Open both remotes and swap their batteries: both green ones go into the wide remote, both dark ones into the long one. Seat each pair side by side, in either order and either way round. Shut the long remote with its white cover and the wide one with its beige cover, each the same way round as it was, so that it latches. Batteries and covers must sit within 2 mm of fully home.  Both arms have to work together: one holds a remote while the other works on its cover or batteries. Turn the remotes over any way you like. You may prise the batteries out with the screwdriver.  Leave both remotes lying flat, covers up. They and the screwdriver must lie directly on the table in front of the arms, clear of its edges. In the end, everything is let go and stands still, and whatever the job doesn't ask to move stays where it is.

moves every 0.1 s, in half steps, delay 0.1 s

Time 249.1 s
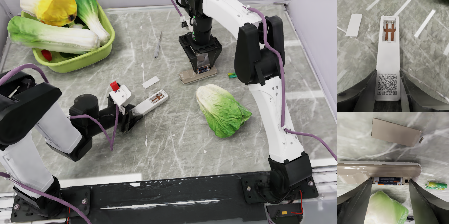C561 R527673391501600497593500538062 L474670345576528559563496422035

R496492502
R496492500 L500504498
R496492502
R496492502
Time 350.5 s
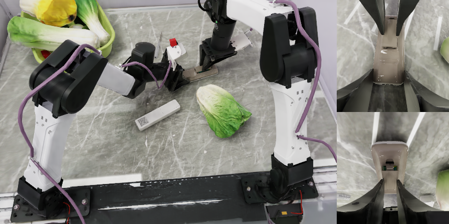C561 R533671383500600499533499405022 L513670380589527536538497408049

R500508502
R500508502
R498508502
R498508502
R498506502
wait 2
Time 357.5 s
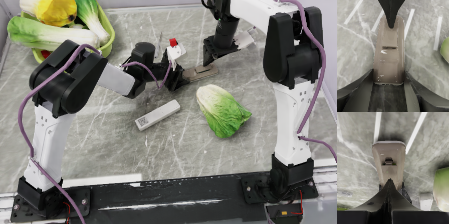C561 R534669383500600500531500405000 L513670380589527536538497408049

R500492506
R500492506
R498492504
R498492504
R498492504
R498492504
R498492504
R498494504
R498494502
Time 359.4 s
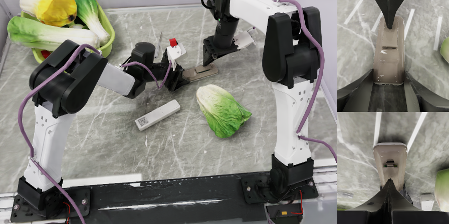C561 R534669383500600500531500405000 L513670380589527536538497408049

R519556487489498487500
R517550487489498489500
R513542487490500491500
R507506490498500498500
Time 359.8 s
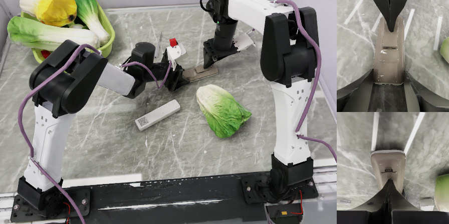C561 R535672383502600498531498405000 L513670380589527536538497408049

R502472494506500502500
R498440498514500507500
R492408500519500513500
R494420500517500511500
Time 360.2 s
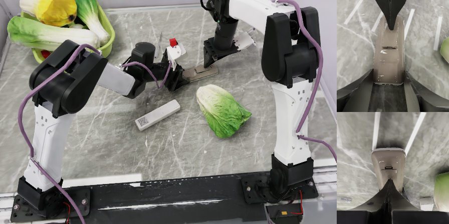C561 R535669384502600501531500405000 L513670380589527536538497408049

R494448496510500509500
R496486492
R497508490494500504500
R497510490494500504500
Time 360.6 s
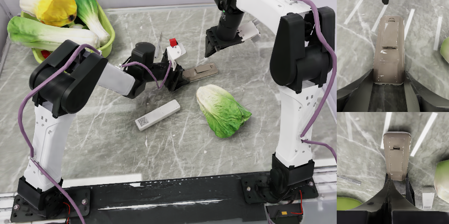C561 R535659385499600509531509405000 L513670380589527536538497408049

R497510490494500504500
R497510490494500504500
R499510490
R500510492
R502510492
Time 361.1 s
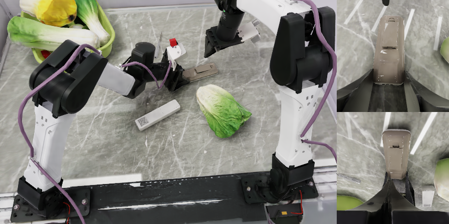C561 R534659384497600508531509405000 L513670380589527536538497408049

R502508496
R502506498
hold
hold
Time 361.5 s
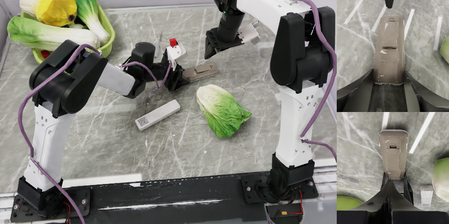C561 R534660383497600507531507405000 L513670380589527536538497408049

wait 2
R490522499496496498500
R480542497492494496500
R474556495488492495500
R472556496488492495500
R472538500494492498500
R478520507498494498500
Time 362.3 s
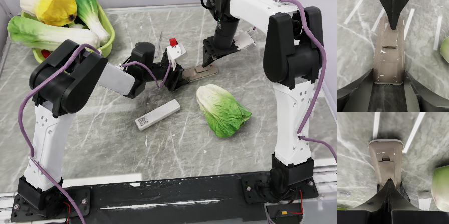C561 R534670381499600498532498405000 L513670380589527536538497408049

R483506513
R485506515502496500500
R492516508500496496500
R498526504498496492500
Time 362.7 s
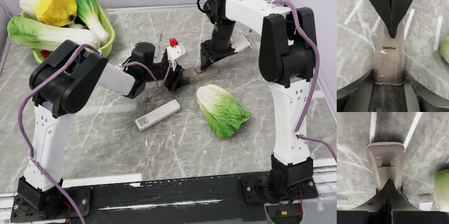C561 R533672382500600496533496406000 L513670380589527536538497408049

R504532502499496490500
R508538498497496488500
R508538498497496488500
R508536498497496488500
R506510500503496490500
R506486504508498494500
R504462506514498499500
R502436508520498501500
R501412510526500505500
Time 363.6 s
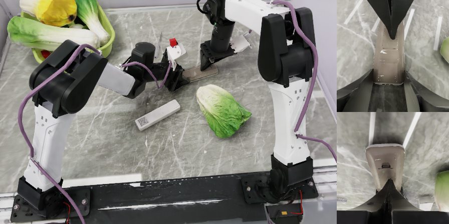C561 R533672381500600495533496406000 L513670380589527536538497408049

R499390516530500510500
R497404516528500508500
R495432514520498505500
R497462510512498503500
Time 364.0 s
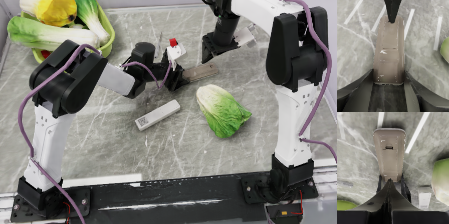C561 R532663382498600504533505406000 L513670380589527536538497408049

R498476508508498502500
R498476508508500502500
R498476508508498502500
R498478508508500502500
R498478508508500502500
R498478508508498502500
R498482506508500500500
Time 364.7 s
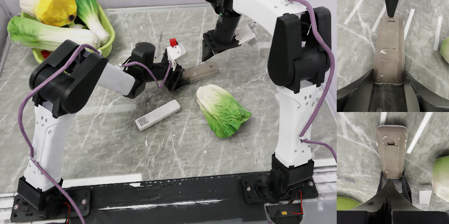C561 R532661382497600506533507406000 L513670380589527536538497408049

R498490506
R498498504
R500504502
R500506502
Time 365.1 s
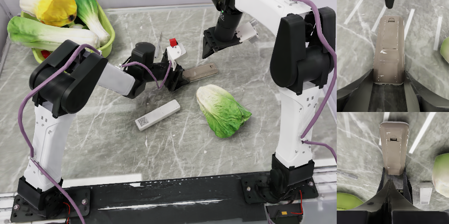C561 R532658383496600509533509406000 L513670380589527536538497408049

R500506500
R500506500
R502506500
R504506500
R502506500
R502506500
R500506498
R500506498
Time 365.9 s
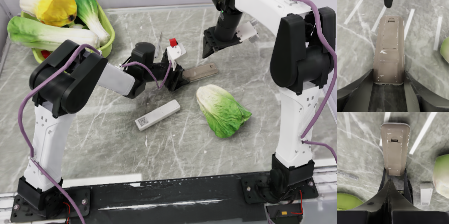C561 R532658383497600509533510406000 L513670380589527536538497408049

R500506498
R500504498
R500504498
R508494500500502502540 L500502500498500500536
R518484503502504502540 L500502500498500500536
R526474505504506502540 L502476502504500498531
R530466506506508502513 L503448510510498495500
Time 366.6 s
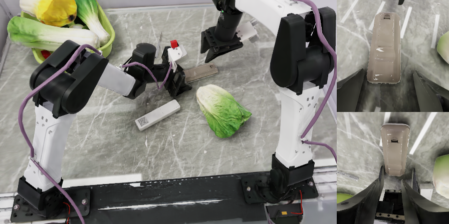C561 R533658383497600509532510406039 L514671378590529533536495407082

R532456506510508505509 L503426514515498491500
R530446506512508505500 L503404516519498489500
R528442504512506505500 L505384518521498485500
R526448501510506505500 L509366523527498483500
